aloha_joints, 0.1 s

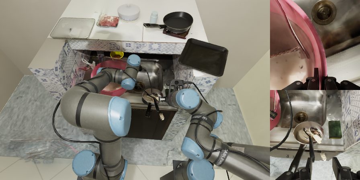R joints -26 -51 -133 -69 65 54, 352 -132 281, 53 4 -85, 8 -100 0, 40. L joints -97 -105 -109 -48 99 17, 557 117 114, 16 12 -98, -40 -90 -17, 8. Camera -106 32 1018, 57 3 -82, 7 -100 1
[-1.695, -1.840, -1.898, -0.845, 1.727, 0.305, 0.09, -0.462, -0.882, -2.314, -1.207, 1.134, 0.949, 0.46]

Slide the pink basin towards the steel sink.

[-1.698, -1.852, -1.883, -0.850, 1.729, 0.287, 0.00, -0.459, -0.888, -2.318, -1.198, 1.132, 0.952, 0.46]
